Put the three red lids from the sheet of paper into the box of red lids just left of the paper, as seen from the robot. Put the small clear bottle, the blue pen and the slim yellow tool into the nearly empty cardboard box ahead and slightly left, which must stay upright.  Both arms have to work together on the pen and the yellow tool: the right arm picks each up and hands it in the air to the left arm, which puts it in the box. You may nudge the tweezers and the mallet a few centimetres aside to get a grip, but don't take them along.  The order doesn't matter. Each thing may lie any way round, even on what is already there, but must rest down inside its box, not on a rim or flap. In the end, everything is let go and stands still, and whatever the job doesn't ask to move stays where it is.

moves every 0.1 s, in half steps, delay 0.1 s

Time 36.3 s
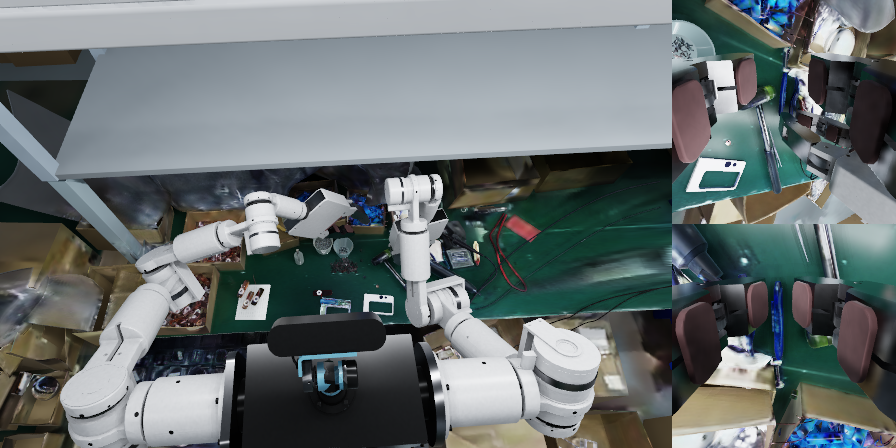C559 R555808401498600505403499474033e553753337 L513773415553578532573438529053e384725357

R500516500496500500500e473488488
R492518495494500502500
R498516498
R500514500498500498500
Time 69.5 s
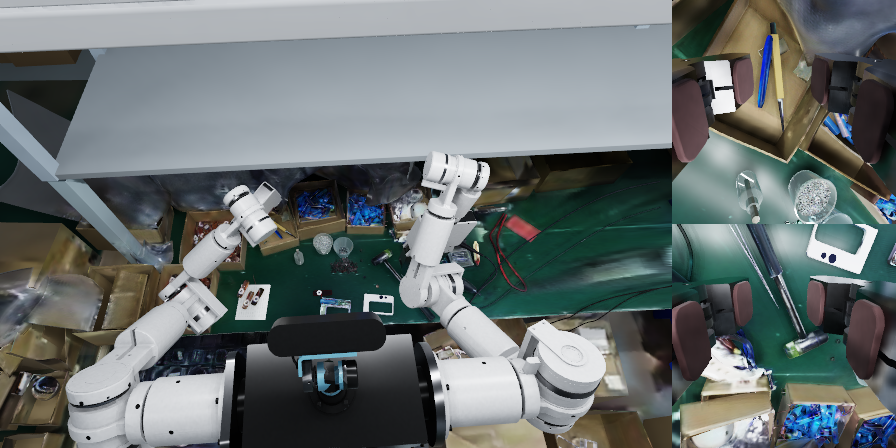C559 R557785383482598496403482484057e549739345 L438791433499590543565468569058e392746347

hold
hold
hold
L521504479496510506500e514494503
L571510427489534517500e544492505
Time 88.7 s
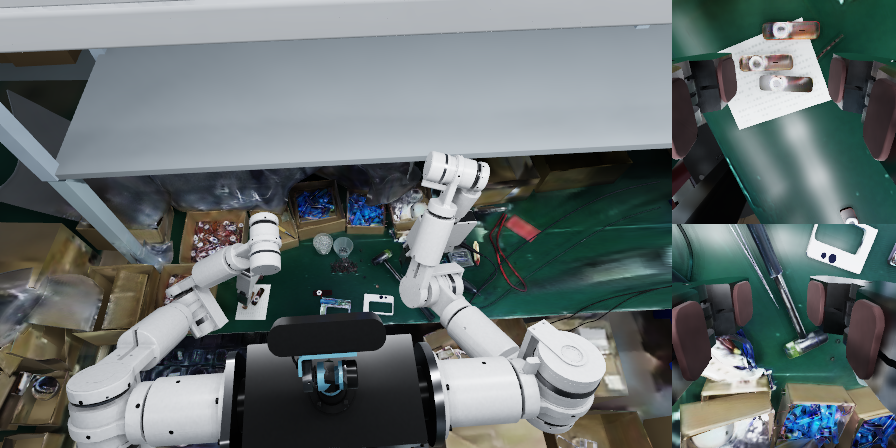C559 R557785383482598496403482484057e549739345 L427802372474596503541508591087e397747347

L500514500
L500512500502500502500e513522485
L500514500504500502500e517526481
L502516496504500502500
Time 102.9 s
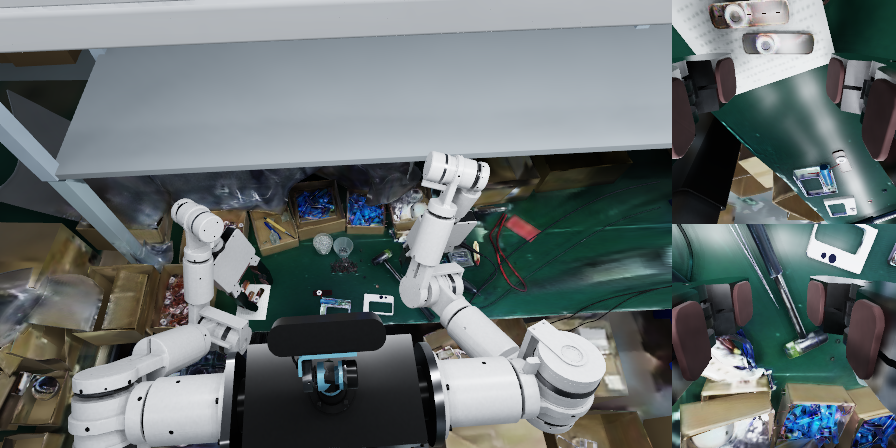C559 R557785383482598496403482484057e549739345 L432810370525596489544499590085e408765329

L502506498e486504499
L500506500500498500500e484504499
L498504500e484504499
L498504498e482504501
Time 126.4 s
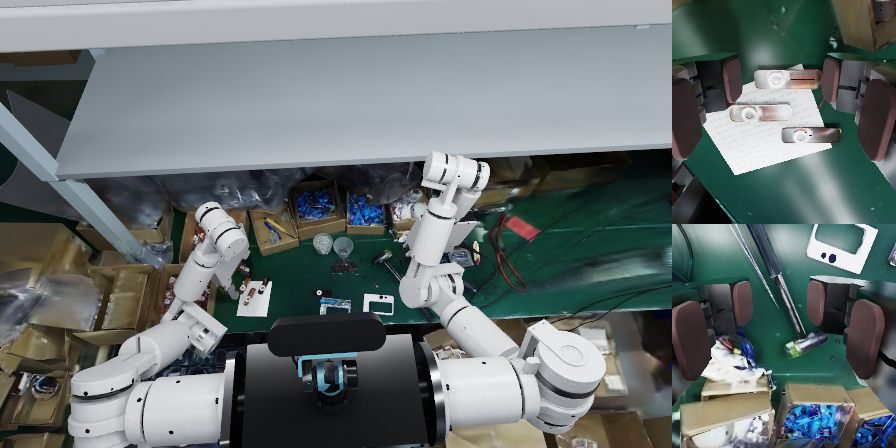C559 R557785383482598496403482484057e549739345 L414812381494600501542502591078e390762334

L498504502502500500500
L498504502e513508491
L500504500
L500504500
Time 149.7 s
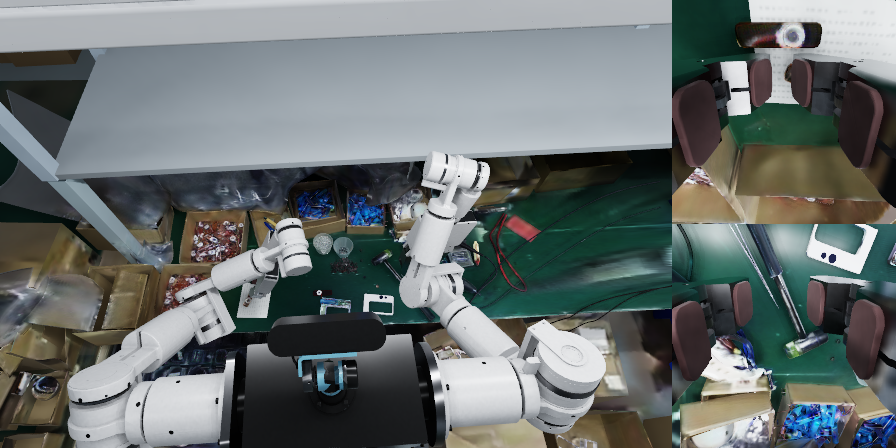C559 R557785383482598496403482484057e549739345 L426814378462593503497502400026e403750345

L502500498500490500500
L504500498500490500500e520506493
L504500498500488500500e521506491
L508502495498488498500
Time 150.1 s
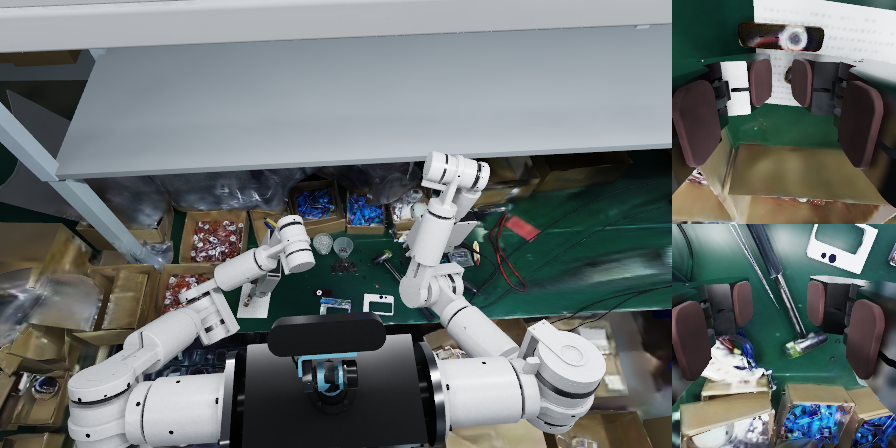C559 R557785383482598496403482484057e549739345 L427815378462593501503502400026e405750344

L506500496500488498500
L504500498500488500500
L504500498500486500500
L504500498500484498500
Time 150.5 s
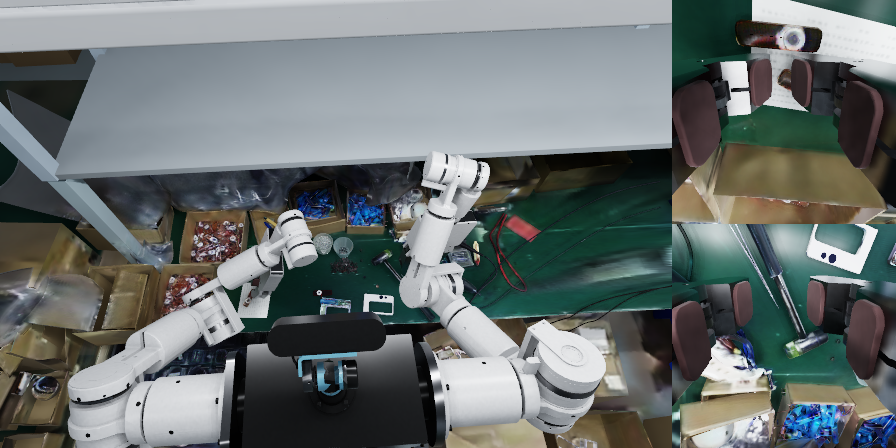C559 R557785383482598496403482484057e549739345 L428815377463593496513501401026e407750344

L506500496500486498500
L504500498500488500500
L502500500500494500500
Le494496506
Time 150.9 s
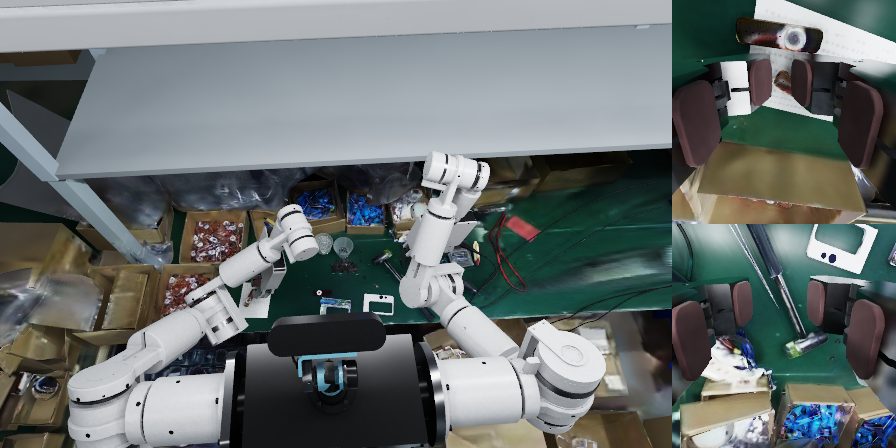C559 R557785383482598496403482484057e549739345 L428815377464593493522501403026e409750344

Le492496505
hold
hold
hold
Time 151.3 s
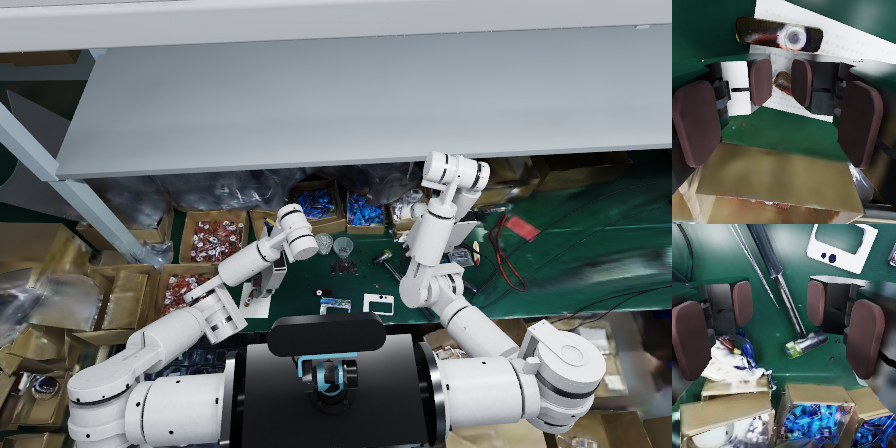C559 R557785383482598496403482484057e549739345 L429815377464593493523501403026e408749344

hold
L502500498500492498500
L504500498500486496500
L504500498502486496500
L504500498502486498500
L504498498500490498500e489490509
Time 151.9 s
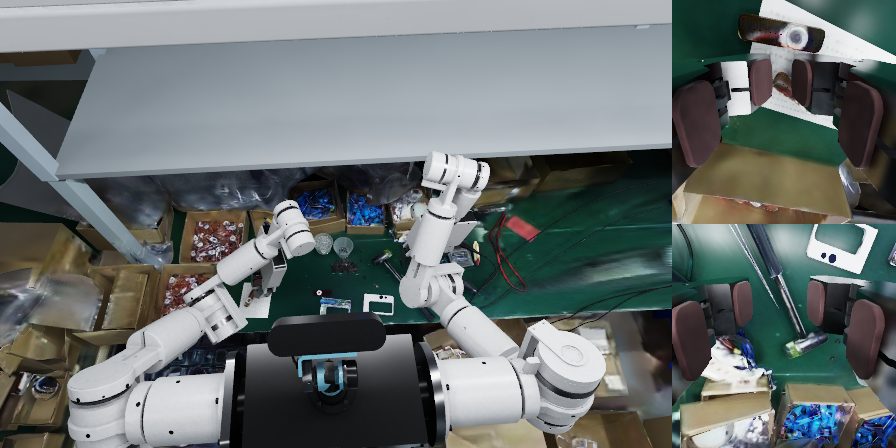C559 R557785383482598496403482484057e549739345 L429815376467594491532502405026e408749344

L504500498500490498500e485490509
L502500502502486498500
L504500498500486498500
L504500498500486496500
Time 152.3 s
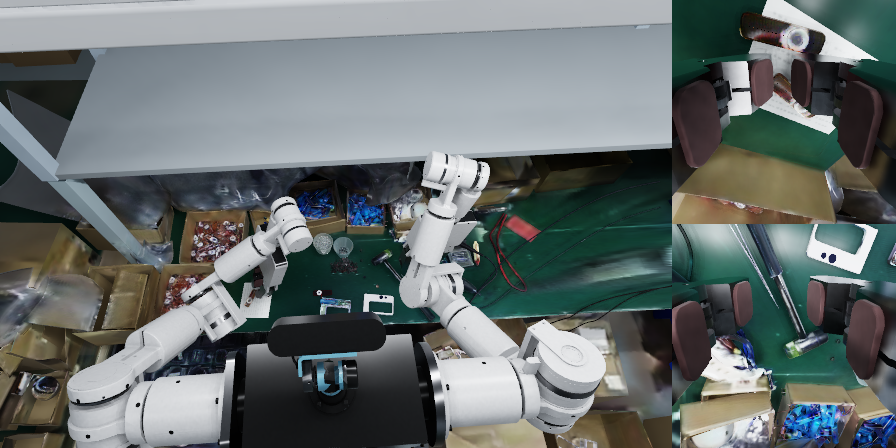C559 R557785383482598496403482484057e549739345 L430815376469594488540502409026e407748345

L504498498502488496500
L502500498500494500500e487492507
Le487490509
L496498504
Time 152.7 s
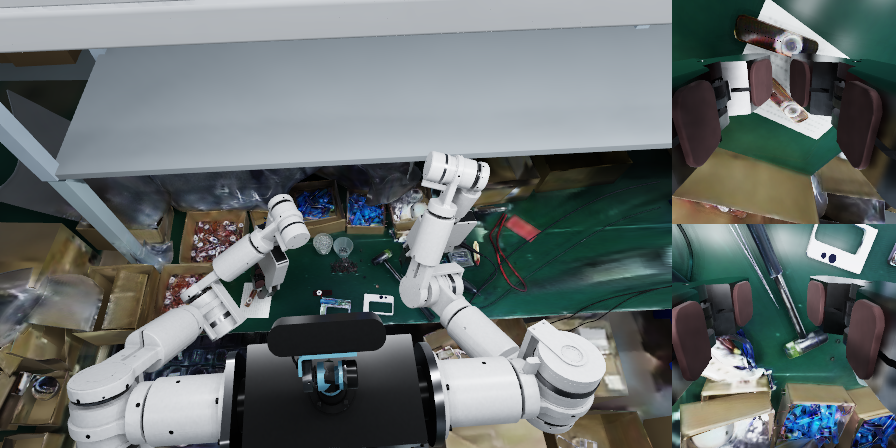C559 R557785383482598496403482484057e549739345 L431815376472595486547501412026e406748345

hold
hold
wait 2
L498498500502510496500
L496496500505522492500
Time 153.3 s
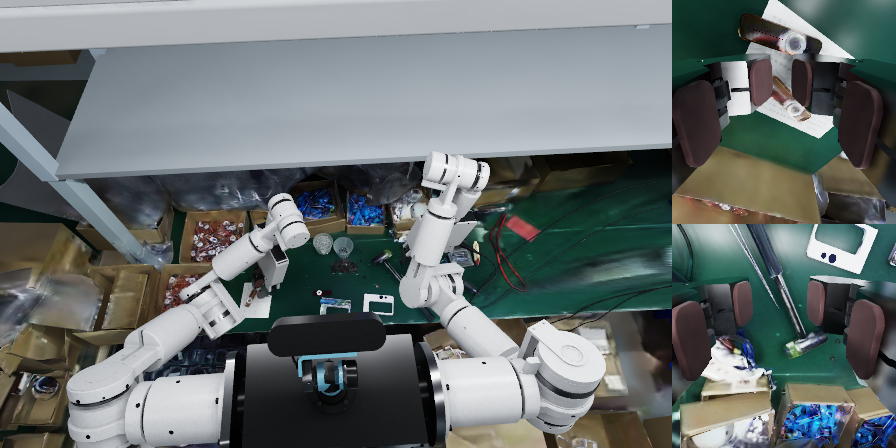C559 R557785383482598496403482484057e549739345 L431814376472595487545502411026e405748346

L496498500503524490500
L494502500503524490500
L496502500502516494500
L496502500502516494500
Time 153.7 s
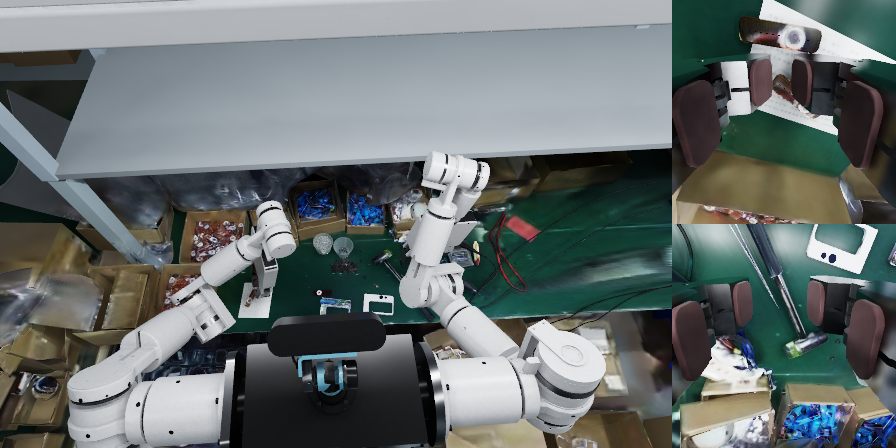C559 R557785383482598496403482484057e549739345 L430814376476597494530502405026e399750344

L494502500503522492500
L494502500502516494500
L496504500502506496500
L500504500
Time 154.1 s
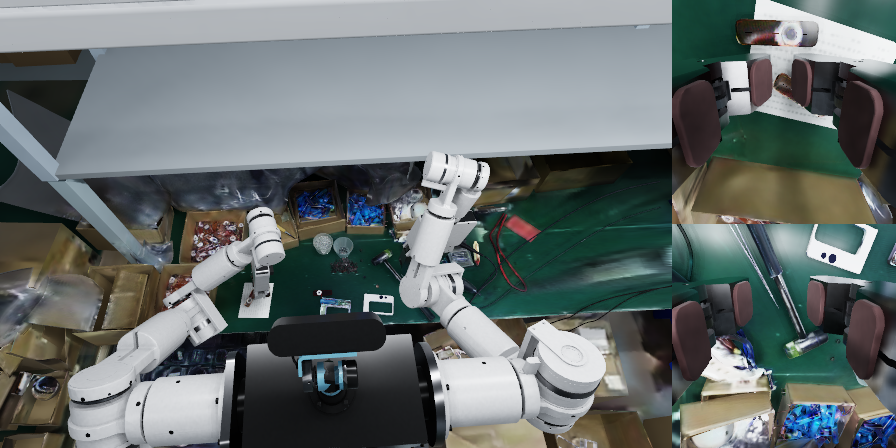C559 R557785383482598496403482484057e549739345 L429814376481598499518502402026e394752343

L500504500
L502504500
L502504500500500498500e507512490
Le507512490
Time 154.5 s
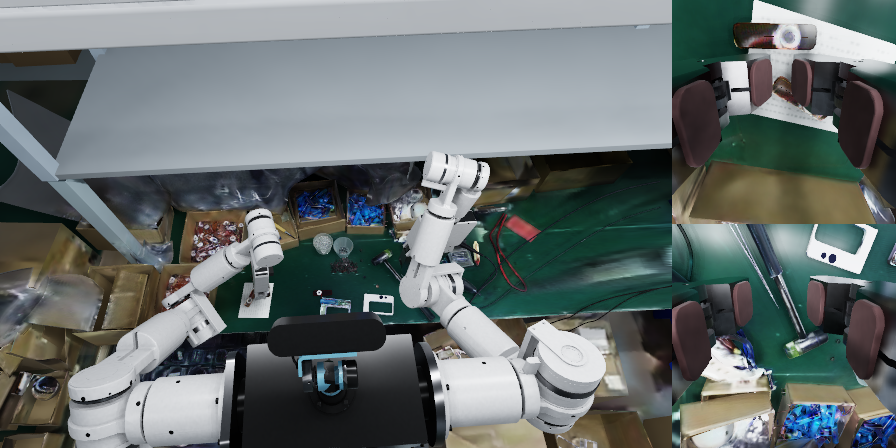C559 R557785383482598496403482484057e549739345 L430815376482598499518502402026e393753343

hold
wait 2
L502500498500498500500
L502500498500494500500
L504500498500492500500
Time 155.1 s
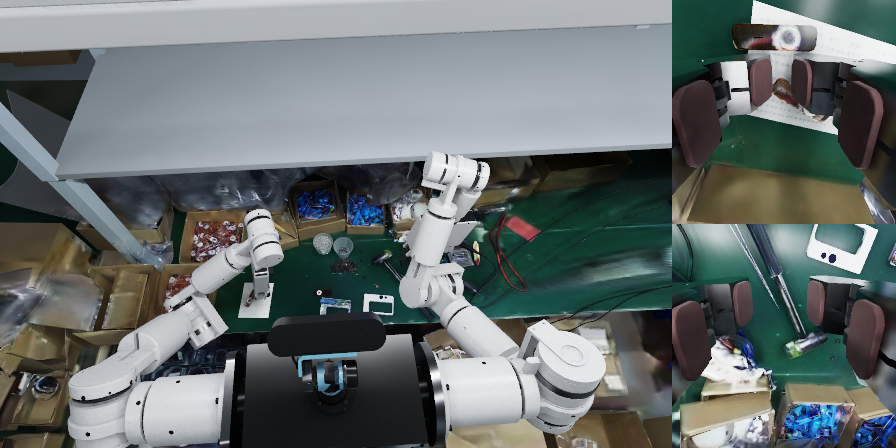C559 R557785383482598496403482484057e549739345 L430815376482598499518502402026e394754342

L504500496500492500500
L504500496500494500500
hold
L504500498500492500500
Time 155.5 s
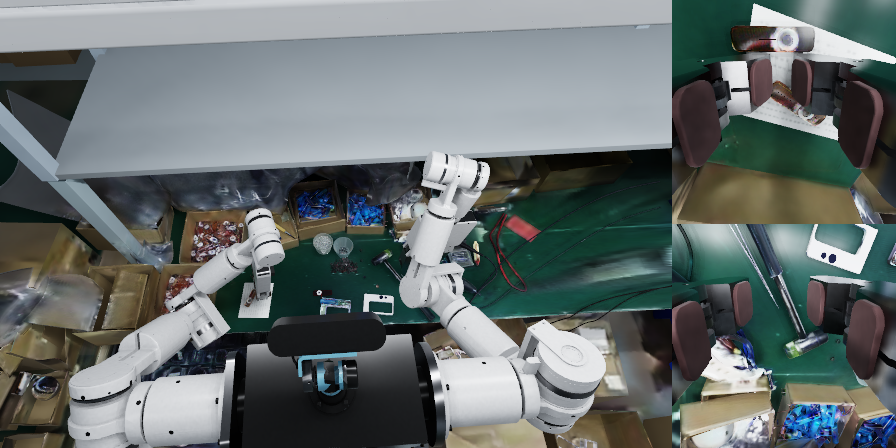C559 R557785383482598496403482484057e549739345 L431815376482598498523502403026e396754341

L504500498500488500500
L504500498500488500500
L506500498500488500500
L506500498500490500500
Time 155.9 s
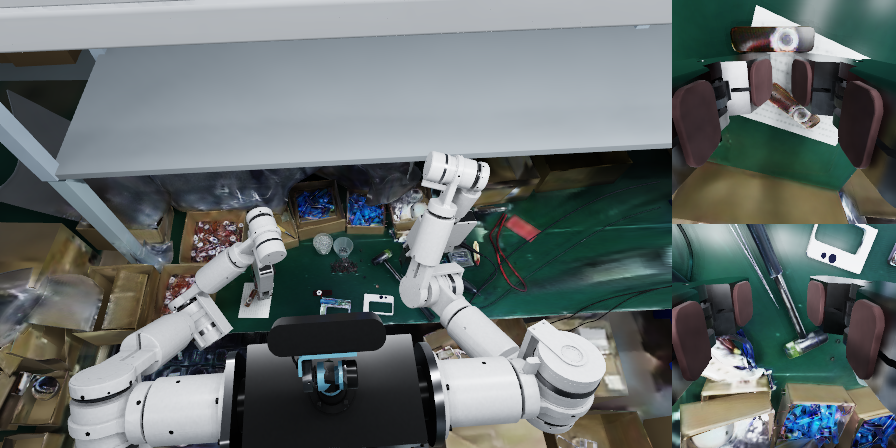C559 R557785383482598496403482484057e549739345 L432815375483598497531502405026e397755341

hold
hold
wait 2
L504500500500488500500
L508500499500476500500
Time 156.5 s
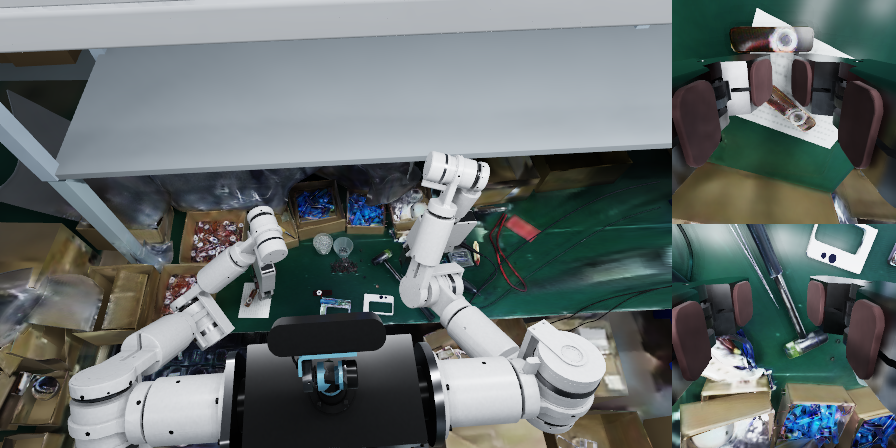C559 R557785383482598496403482484057e549739345 L432815375483598496536502407026e398755341

L508500499500474500500
L508500499500478500500
L510500499498478500500e497490508
L510500499498478500500e491488511
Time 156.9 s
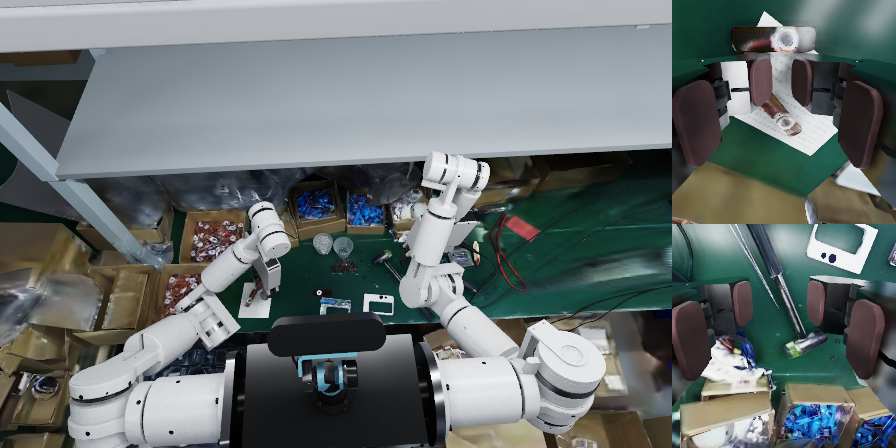C559 R557785383482598496403482484057e549739345 L434816374484598492552502415026e401755341

L500494502504488496514
L498490500507498492514
L502490504505500492534
L505494510504500494530
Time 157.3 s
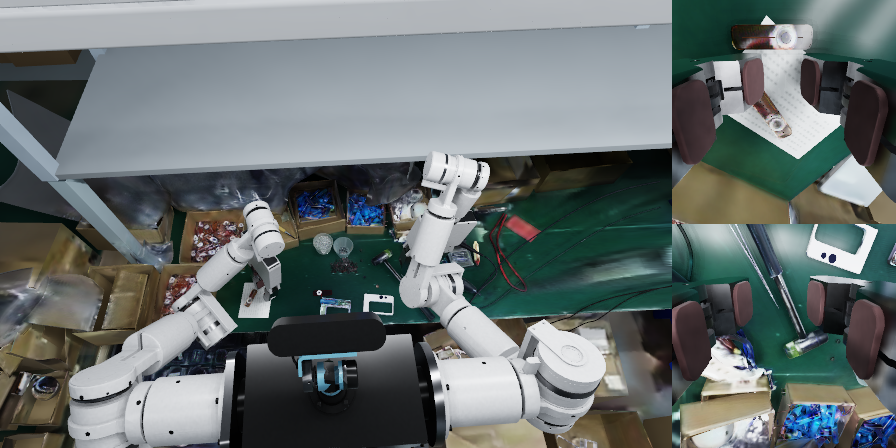C559 R557785383482598496403482484057e549739345 L435814375488599494559502419051e399755341

L507496513504500494508e475492508
L505496510502500494500e473490508
L501496512502500496500
L503496510502500496500
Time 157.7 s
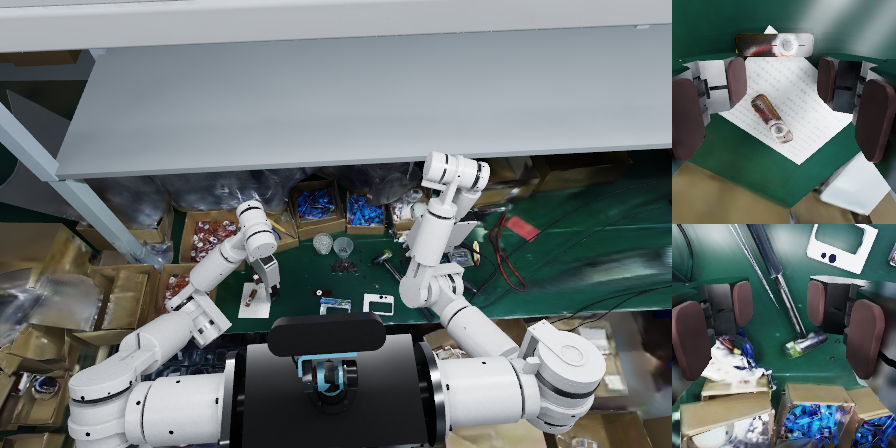C559 R557785383482598496403482484057e549739345 L436814377492600496559501419070e395754341

L503496508502500496500
L504498506502500496500
L504498506
L502498506502500496500
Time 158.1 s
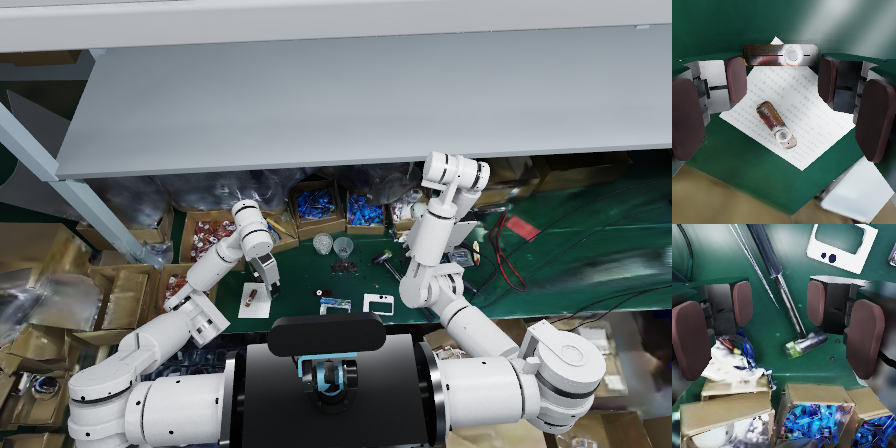C559 R557785383482598496403482484057e549739345 L437813379495600497559501419071e394754341

L502498504e484498501
L502500502502498498514e484498501
L502502502504500496514
L504502502
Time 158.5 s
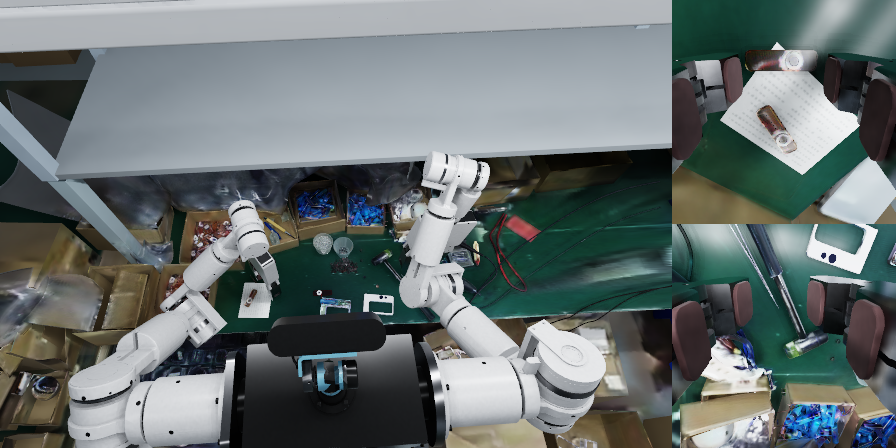C559 R557785383482598496403482484057e549739345 L438812380498600499559501419082e391754341

L502502502502500496500
L504500502504500494500
L502500502
L502502502502500496500
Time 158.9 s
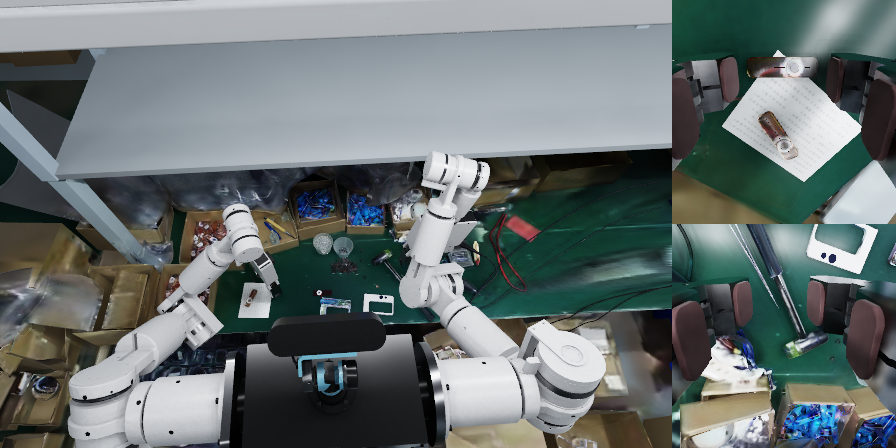C559 R557785383482598496403482484057e549739345 L438812380501600502559501419085e389756340

L504502504504500494500
hold
L502502500502500496500
L504500502504500494500
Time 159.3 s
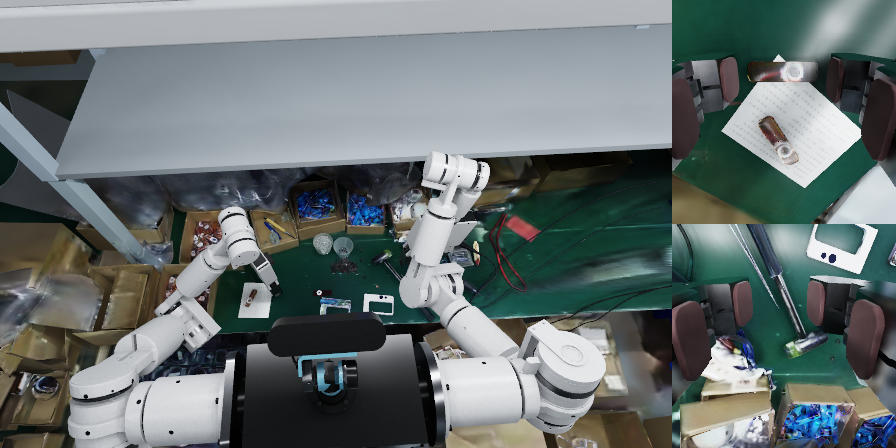C559 R557785383482598496403482484057e549739345 L439813381504600504559501419085e388757339

L502500502
L504502498
L504502498
L504500498e496498502
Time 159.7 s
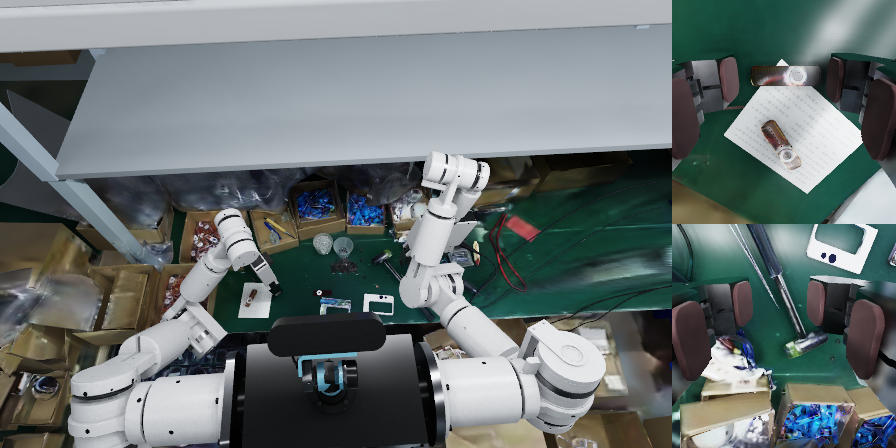C559 R557785383482598496403482484057e549739345 L439813382506600506559502419085e392761336

Le486492507
hold
hold
Le486494507
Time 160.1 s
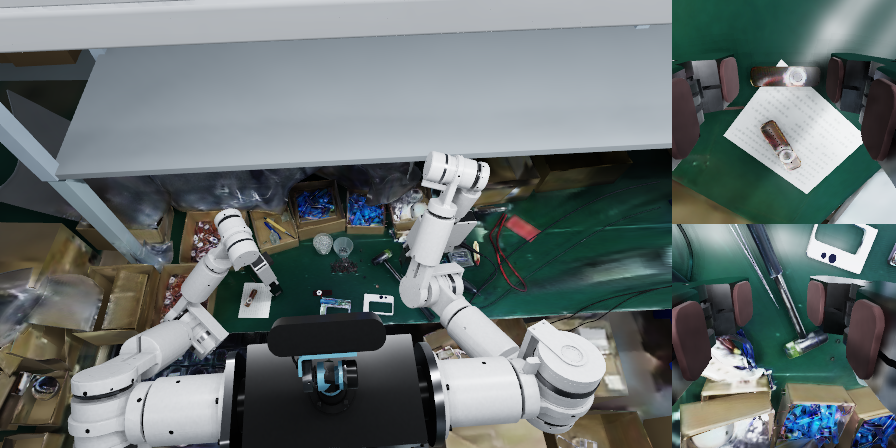C559 R557785383482598496403482484057e549739345 L439813382506600506559502419085e393761335

Le479490509
Le479490509
Le481492509
Le479490509
L504506502e512502497
L506512504498500502500e512500501
L506510502
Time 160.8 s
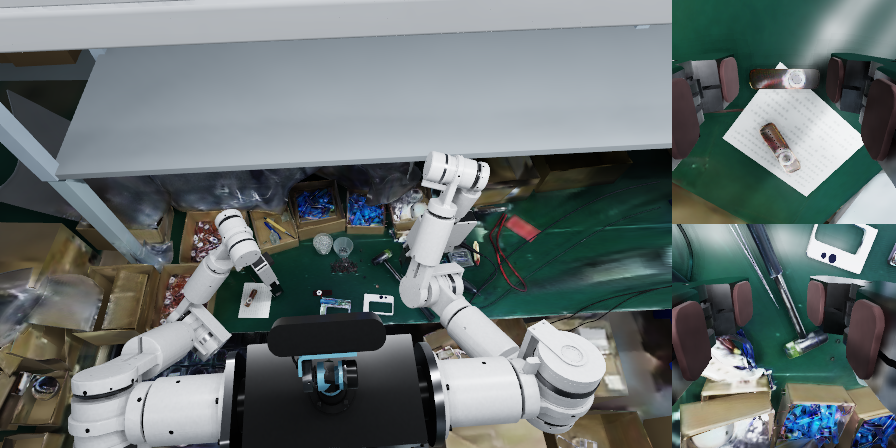C559 R557785383482598496403482484057e549739345 L440814382505600506559501419085e395762334

L502506502
L500508500
L500508500
L500508500
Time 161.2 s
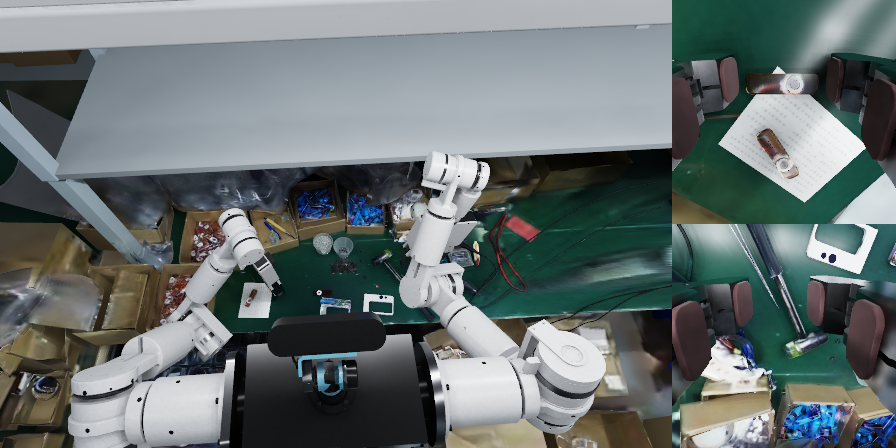C559 R557785383482598496403482484057e549739345 L441815382505600505559501419085e395762334

L498506500500500502488
L498504500500500502488
L500504500500500500490e488498503
L500504498500500500490e486498503
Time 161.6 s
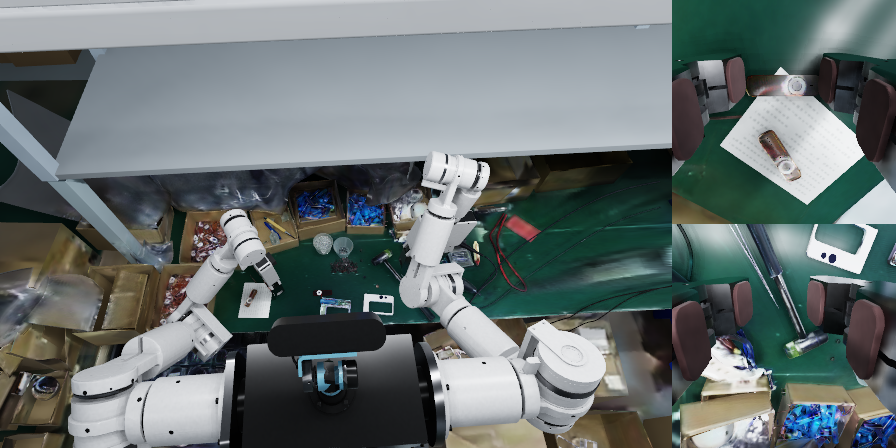C559 R557785383482598496403482484057e549739345 L441816383505600505559502419070e395762334

L498502500500500500496
L500502500500500500493
hold
hold
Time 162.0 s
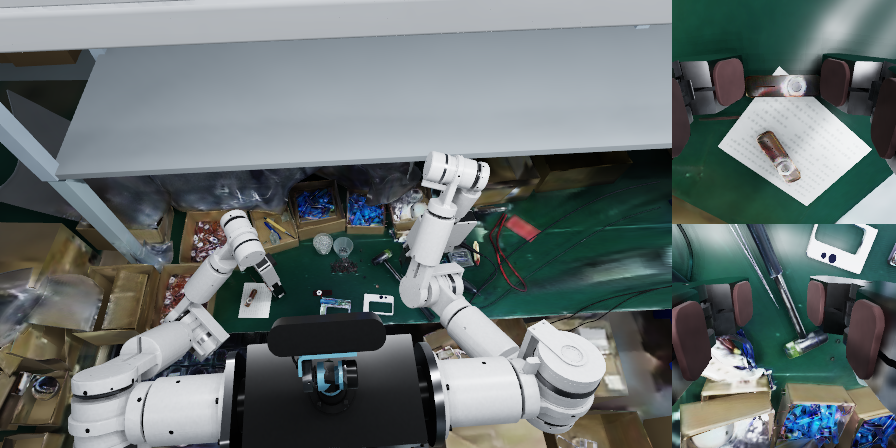C559 R557785383482598496403482484057e549739345 L440817382505600505559502419056e393762334

L500498500
hold
L500494500
L500492500
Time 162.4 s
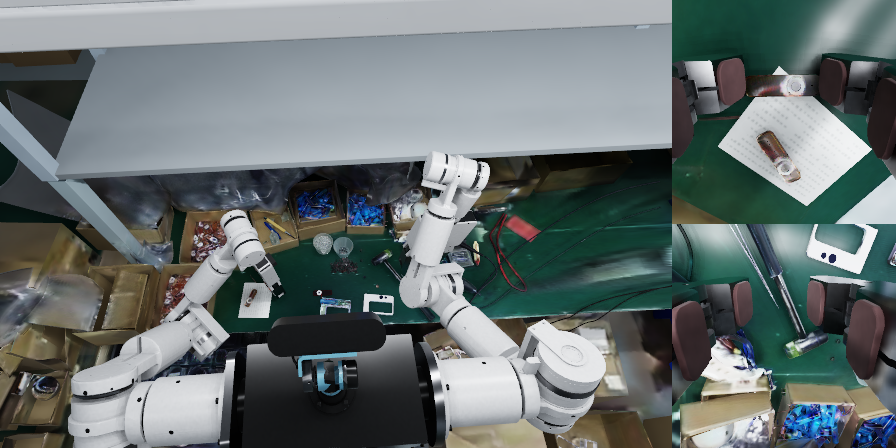C559 R557785383482598496403482484057e549739345 L440817382504600505559502419057e393762335

L500484502
L500474500
L502476500
L502490502
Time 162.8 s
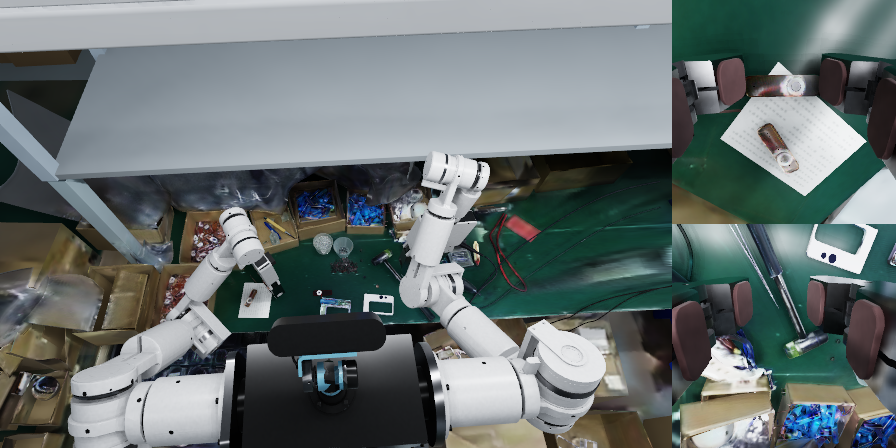C559 R557785383482598496403482484057e549739345 L440814382504600505559501419057e394761336

Le492496503
hold
hold
hold
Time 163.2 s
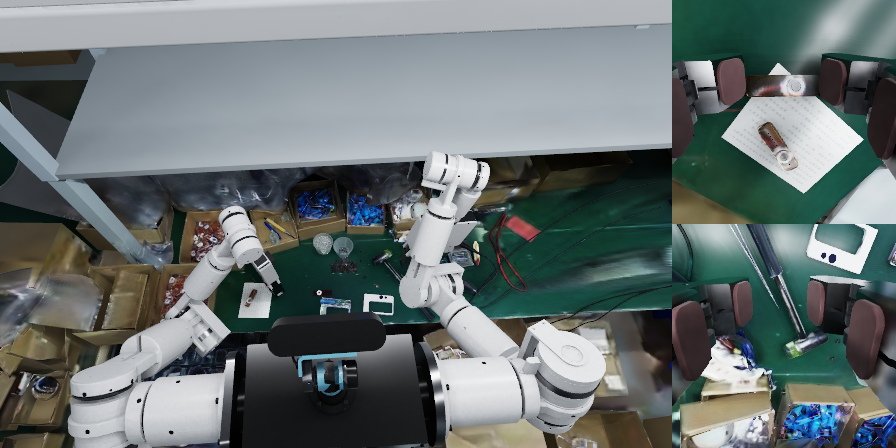C559 R557785383482598496403482484057e549739345 L440813382504600505559501419057e394759337

hold
L488488501500502502500e493488512
L457458507497504512500e482456537
L425424515497506522500e472418564
L405402518498508526500e463398570
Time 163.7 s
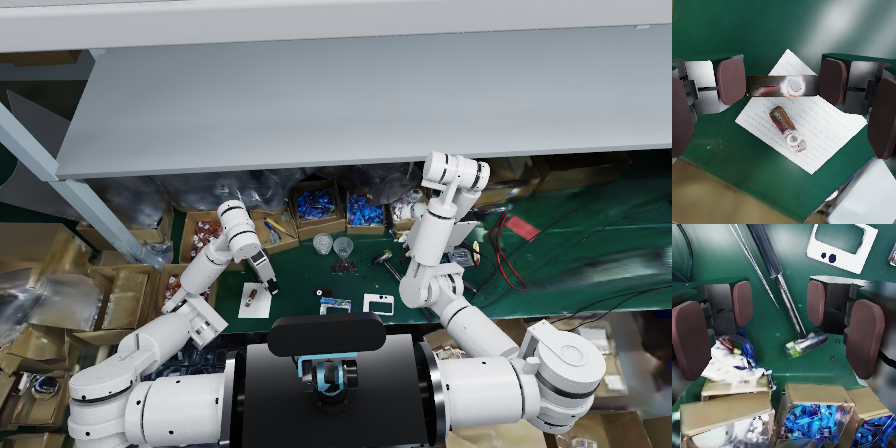C559 R557785383482598496403482484057e549739345 L435807382499600503557503418057e391753342

L407402516498506526500e466400558
L435428514499502518500e480428537
L473468508502500506500e491470513
L496494502
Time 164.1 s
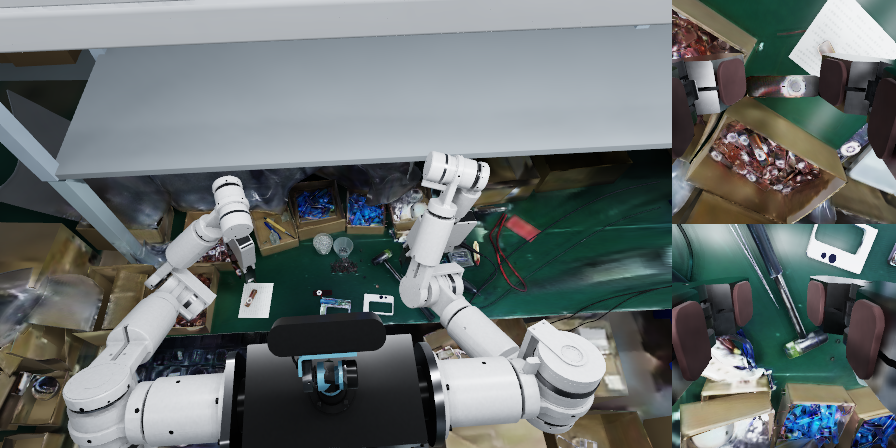C559 R557785383482598496403482484057e549739345 L419790385484599502553511416056e386736352

hold
hold
hold
L474504494498500506500e484496501
L413514476493500520500e444486498
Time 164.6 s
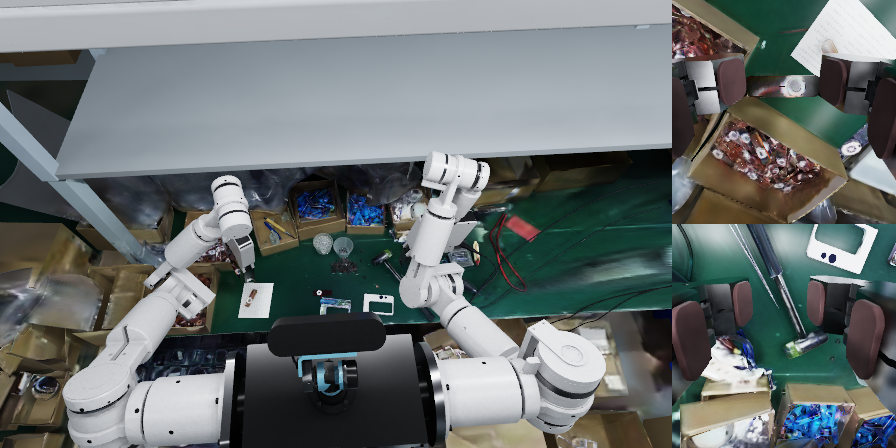C559 R557785383482598496403482484057e549739345 L418790385483599502553511416056e383735352

L347518456486500531500e402472494
L312512437482498537500e381464486
L322504430482496535500e393462481
L379498448486496523500e427472483
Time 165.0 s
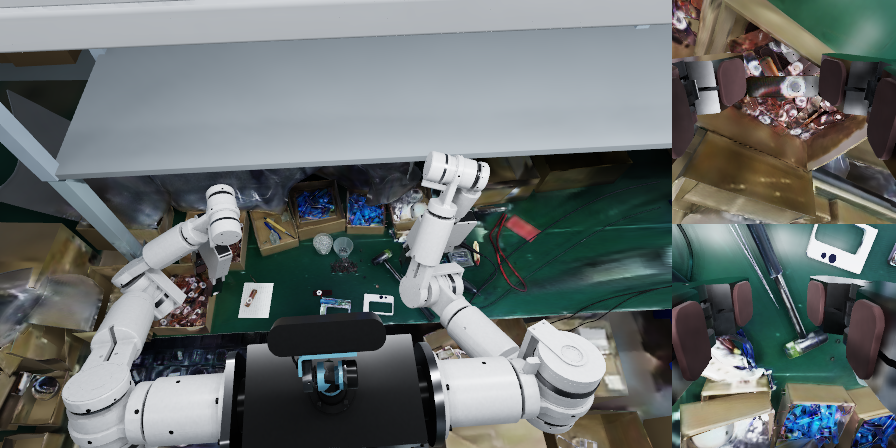C559 R557785383482598496403482484057e549739345 L386793373461592490551512415056e367731351

L451498481495496508500e470488492
L492500497
hold
hold
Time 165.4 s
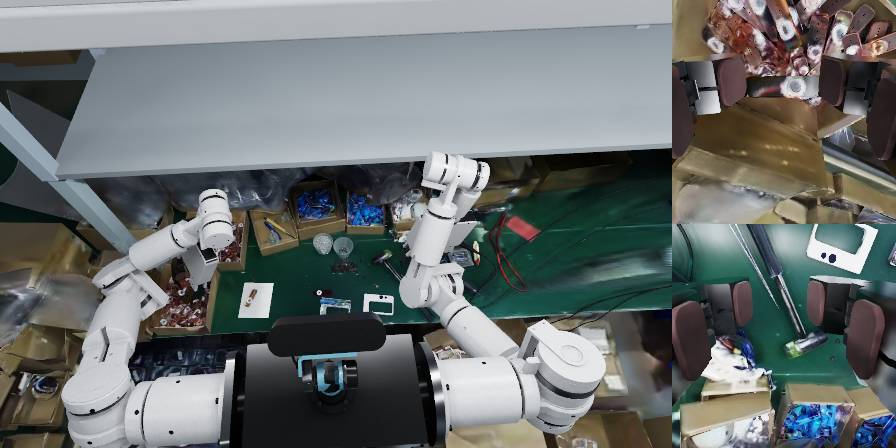C559 R557785383482598496403482484057e549739345 L375793369455588486551513415056e359728349

hold
L498512500
L496524500
L496526500
L496526500e505530490
L496528498e509534489
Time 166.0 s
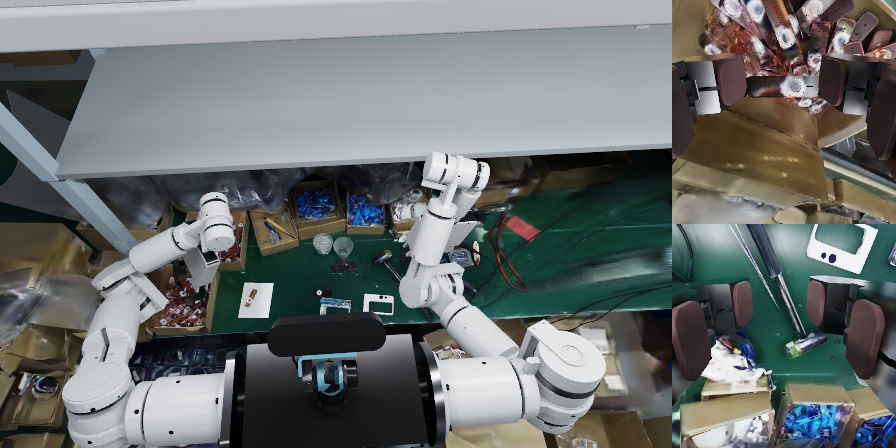C559 R557785383482598496403482484057e549739345 L375797369456589487552513415056e358730348

L500530496
L500524498
L498516500500502500518
L498512500500502500518e511524493
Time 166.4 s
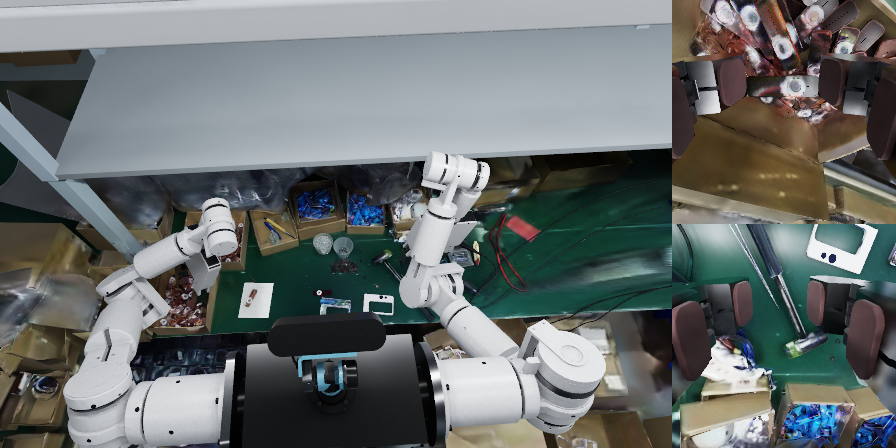C559 R557785383482598496403482484057e549739345 L375802369456589487551513415062e359735346

L498506498500500502516e514524493
L504502496498500500511
L504488500
L502476500
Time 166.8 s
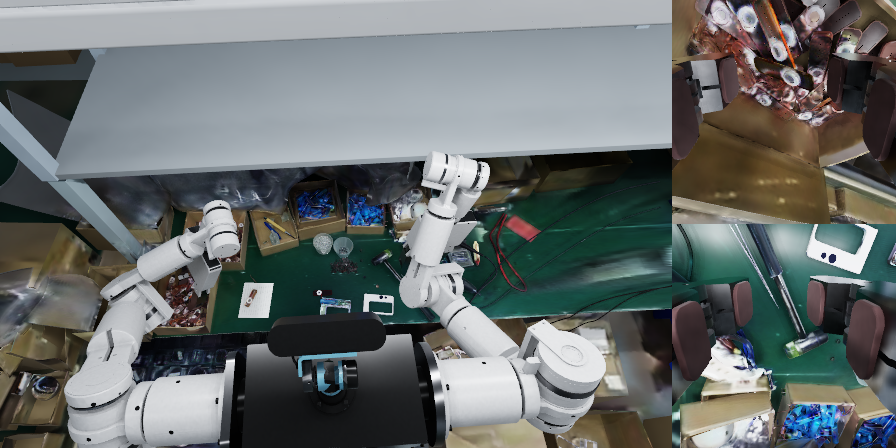C559 R557785383482598496403482484057e549739345 L374803368455588486551513415085e360737345

L504474502
L504474502502500500460
L502474502502500500460
L504472502500500500476
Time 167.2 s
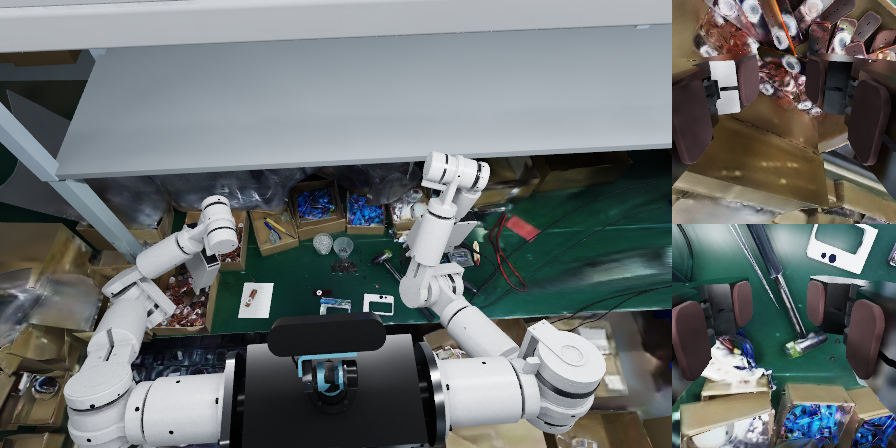C559 R557785383482598496403482484057e549739345 L375798368455588486551513415046e361736346

L504472500500500500480
L504478500
L502492500e492482505
Le490484503
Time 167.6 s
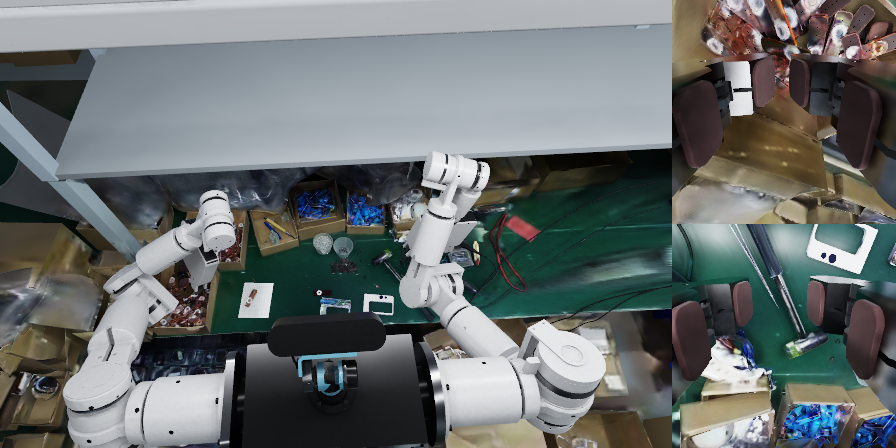C559 R557785383482598496403482484057e549739345 L376793368456589487551513415024e362733348

L496498502
hold
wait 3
L512502501496508498500e506498504
L540504499486528495500e523496512
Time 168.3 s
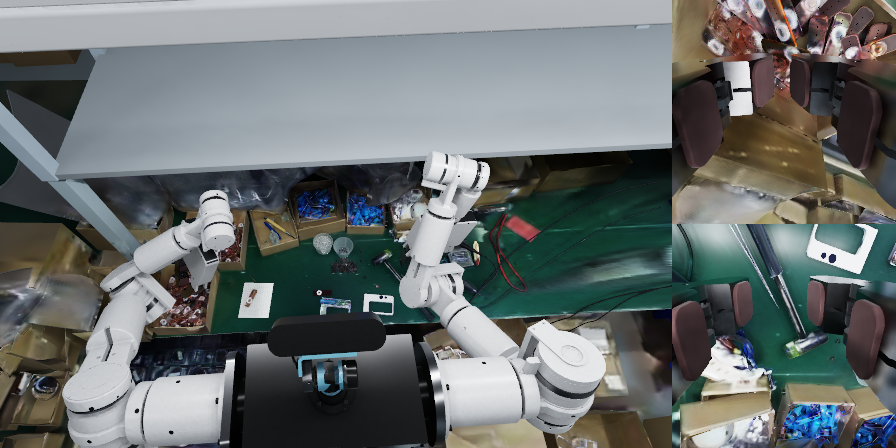C559 R557785383482598496403482484057e549739345 L376793369455588487550512414024e362732349

L569508494477548490500e543492519
L585508492471562488500e553490522
L585506488471564490500e557488522
L573504487476554492500e551490517
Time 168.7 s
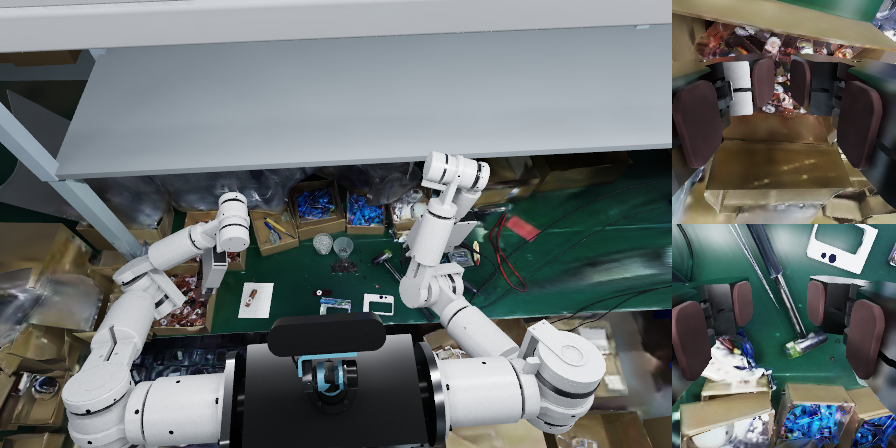C559 R557785383482598496403482484057e549739345 L390795367457589487514492401024e370730352

L547502491486532495500e531492510
L518500497496512498500e512496505
hold
hold
